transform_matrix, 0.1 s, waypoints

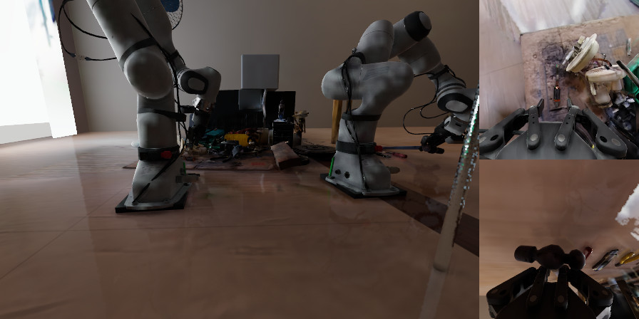R 296 -950 43, 62 2 -78, 0 100 3, 21. L 346 259 83, 14 31 -94, 92 -40 0, 56. Camera -664 160 245, 97 -12 -23, -12 -99 0
right matrix: -0.782 -0.003 0.624 0.296 0.015 1.000 0.023 -0.950 -0.624 0.028 -0.781 0.043; gripper: 0.021
left matrix: 0.373 0.918 0.135 0.346 0.863 -0.397 0.312 0.259 0.340 0.000 -0.940 0.083; gripper: 0.056

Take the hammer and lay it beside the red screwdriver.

right matrix: -0.790 -0.014 0.613 0.289 -0.010 1.000 0.010 -0.955 -0.613 0.002 -0.790 0.017; gripper: 0.000
left matrix: 0.374 0.917 0.137 0.346 0.862 -0.398 0.313 0.258 0.342 0.001 -0.940 0.082
